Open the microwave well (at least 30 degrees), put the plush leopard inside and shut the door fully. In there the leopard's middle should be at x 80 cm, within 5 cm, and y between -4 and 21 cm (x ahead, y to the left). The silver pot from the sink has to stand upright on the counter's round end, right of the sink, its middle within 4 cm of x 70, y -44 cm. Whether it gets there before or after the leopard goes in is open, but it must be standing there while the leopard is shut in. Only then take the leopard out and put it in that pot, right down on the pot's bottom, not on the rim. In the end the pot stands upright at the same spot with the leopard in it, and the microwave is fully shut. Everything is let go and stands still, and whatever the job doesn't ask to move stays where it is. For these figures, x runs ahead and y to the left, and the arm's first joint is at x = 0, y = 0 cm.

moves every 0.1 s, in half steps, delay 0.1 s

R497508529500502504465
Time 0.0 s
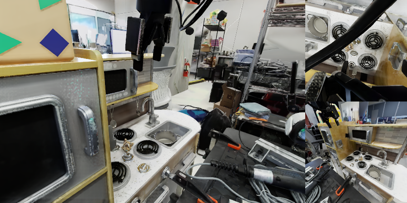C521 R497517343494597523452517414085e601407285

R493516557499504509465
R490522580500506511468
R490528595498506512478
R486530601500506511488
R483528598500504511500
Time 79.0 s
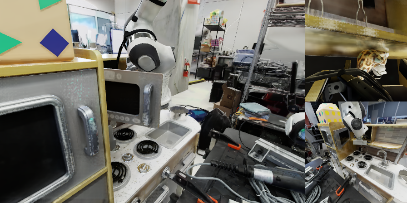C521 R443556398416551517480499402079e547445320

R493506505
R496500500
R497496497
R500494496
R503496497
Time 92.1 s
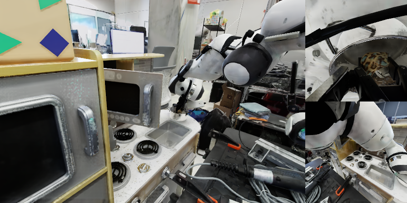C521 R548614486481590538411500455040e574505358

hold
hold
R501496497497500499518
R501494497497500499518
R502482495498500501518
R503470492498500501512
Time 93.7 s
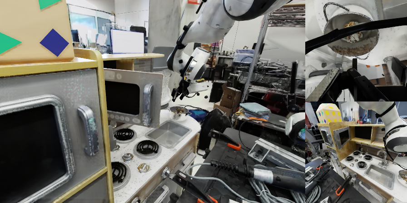C521 R543585474478590537416502445058e565468352

R485416361495472493500
R483406351494468492500
R491422380495474493500
R489416376495474493500e532380426
R492414373497472493500e538382421
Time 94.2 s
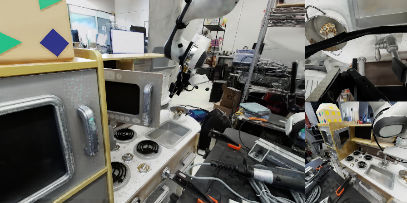C521 R534571453476592531428504431058e563446340

R488406362497468493500
R479396351498466494500
R492418382498476496500
R496418380498476496500
R499418379498474494500
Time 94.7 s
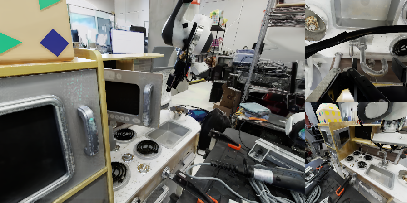C521 R526556433474593525442506419058e568430327

R493410369497472493500
R482400358496472495500
R476396350492472497500
R478396344490472498500
R483398345488472498500
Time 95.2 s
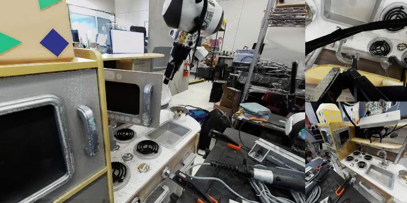C521 R518540414476594522460511409058e577418312

R483400346488472498500
R484402348488472498500
R483402351488472498500
R487420366488476498500
R490436378490480498500
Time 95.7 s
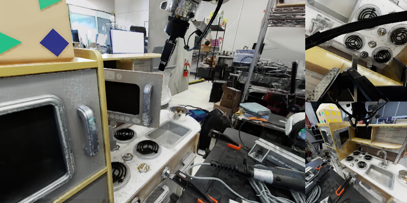C521 R509522390475596516481511402058e595409302

R494450392490484498500
R502470421492492497500
R500480422493494499500
R496486419495494498500
R491488406494492496500
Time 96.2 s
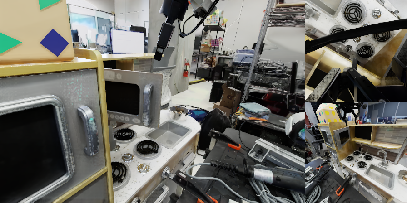C521 R503513374475596512492510401058e606407297

R496492424492496497500
R495496422493498499500
R495500422495498498500
R491502411495498498500
R496502424
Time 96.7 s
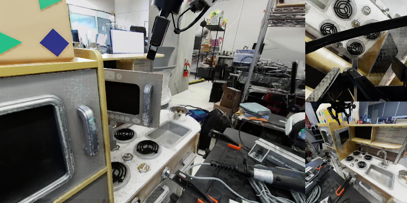C521 R498512360475596511498511401058e608407295

R494504422495498498500
R492504423495498498500
R486504415497498499500
R492504430
R492516430497500499500
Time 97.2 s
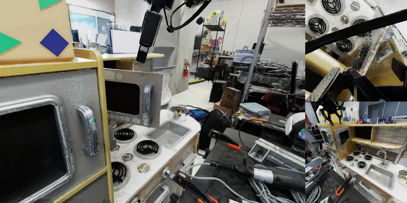C521 R492512345475596510502511401058e608407293

R491528432497500499500
R492532438
R495556463
R498580490496506502500
R503588507496506502500
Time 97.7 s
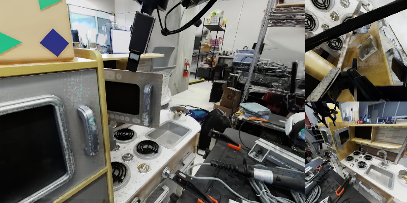C521 R488517333475596509505511401058e606407291

R506572541496512502500
R510548572495518504500
R512526595494522507500
R510512606495524509500
R504506613495524509500
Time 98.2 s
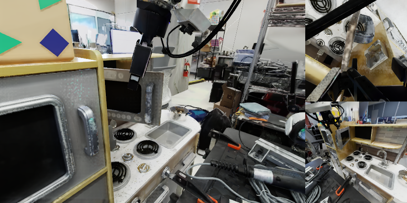C521 R489527340474596511498511401058e599407294

R500504615495524509500
R497504592497520508500
R491506593497520508500
R484506596497522508500
R480506608497524508500
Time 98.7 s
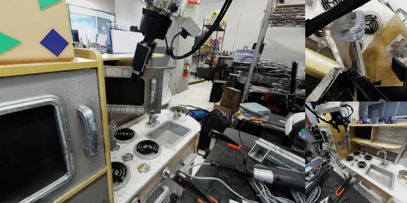C521 R489526356470595513484509402058e595408296

R483506594497520508500
R477506596499520507500
R472506599497520508500
R467506607498524510500
R471506592499518507500
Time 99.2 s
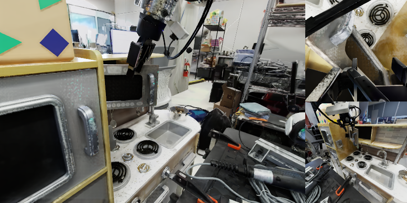C521 R485526370467593516471506405058e587410299

R466508595499518507500
R459508593499520507500
R452506598499522507500
R458508587499518507500
R459508578498518505500
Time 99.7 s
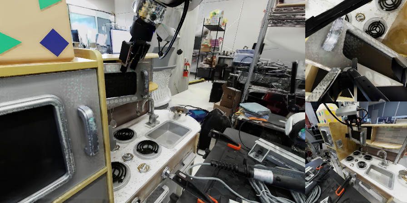C521 R478526384465591519460504408058e578414303

R463508567498516505500
R466506560496514506500e460528530
R470506554495514504500e467526529
R476506547495514504500
R481506538494512502500
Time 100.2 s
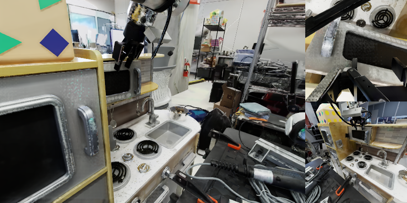C521 R471526393463590522454503411058e571418307

R485508532494510502500
R486508530494510502500
R488506529494508502500
R490506528494508502500
R492506523494508500500
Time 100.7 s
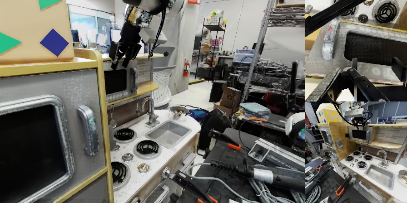C521 R468526397462590524451502413058e569420309

R492506523494508502500
R494506522496506502500
R494506522496506502500
R494506522496504502500
R494506522
R494506522
R494506522
R494506522
R524478494
R554452469
R554452469
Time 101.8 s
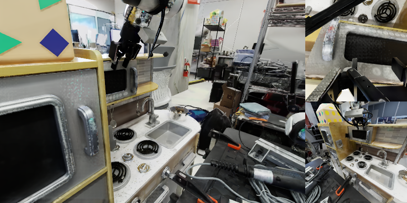C521 R468525397462590523450501414058e569420309

R552462469496504500500
R545480477495504498500
R539498484495504498500
R533506491494506496500
R529508492494506496500
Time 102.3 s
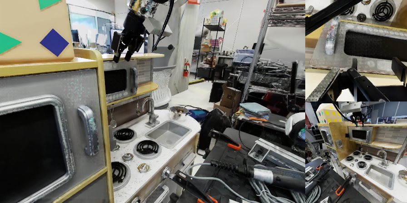C521 R471519394461589524450501413058e574416306

R524502494495504498500
R515498494
R508494494
R503496497
hold
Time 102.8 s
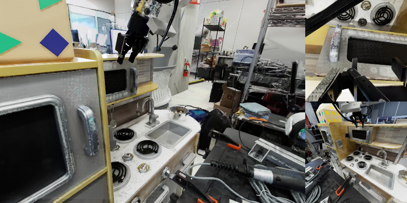C521 R475520393463590523448500415058e576416305

hold
R496502502
R496502502
R496502502
R496502502
R496502502
R496502502
R496502502
R496502502
R497502503
R497502503
R497502503
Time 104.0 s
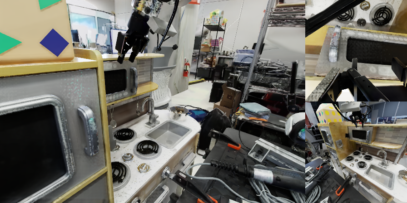C521 R475520393462590522448499415058e576415305

R497502503
R497502503
R497500503
R497498503
R497498503
R497498503
R497498503
R497498503
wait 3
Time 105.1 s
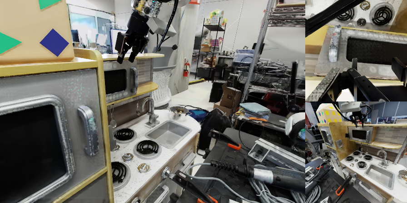C521 R474520393462590522448500415058e576415305

hold
hold
hold
hold
hold
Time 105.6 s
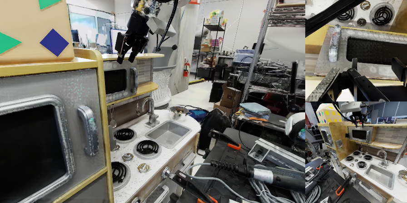C521 R474520393463590522448500415058e576416305

done
